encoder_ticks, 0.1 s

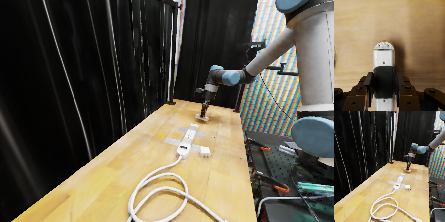R joints -228 -64 114 -134 -76 -44, 489 -252 57, 12 22 -97, -6 -97 -23, 22. Camera 411 588 423, 33 -85 -40, -92 -38 4
-543,1316,3345,519,1180,1548,22

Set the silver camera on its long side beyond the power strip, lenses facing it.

-554,1353,3283,623,1236,1487,0
